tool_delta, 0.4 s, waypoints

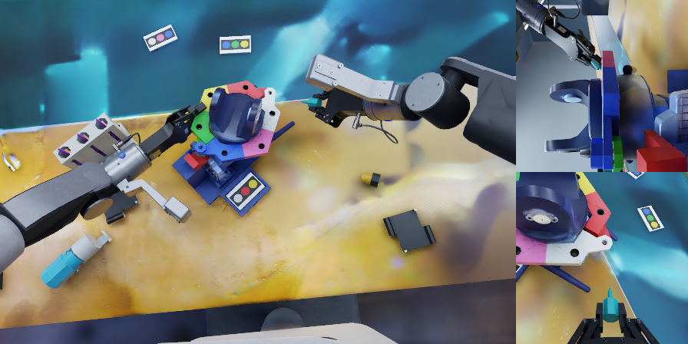R 75 739 327, -58 75 32, 35 -13 93, 17. L -154 734 313, 75 11 65, -9 99 -6, 14. Camera 854, -6 97 25, 100 6 0

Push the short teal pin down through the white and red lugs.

R558509487518476459483 L500500500500500500486
